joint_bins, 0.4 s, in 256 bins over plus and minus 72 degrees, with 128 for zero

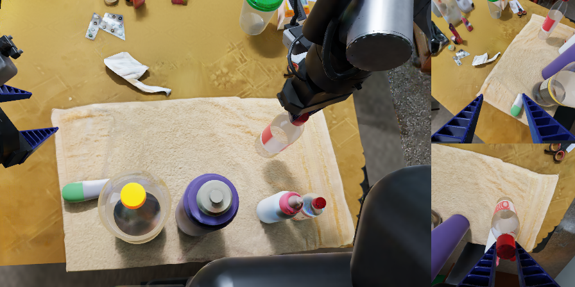R joints -107 -50 76 -100 -108 90 -33, 329 -75 248, -2 -1 -100, 31 -95 0, 29. L joints 23 75 56 -116 118 84 129, 298 344 329, 41 -54 -73, -80 -61 0, 63. Camera 104 190 860, 27 -17 -95, -4 -99 16

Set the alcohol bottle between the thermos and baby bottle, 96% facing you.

119 132 128 107 121 116 203 0 128 128 128 128 128 128 128 155
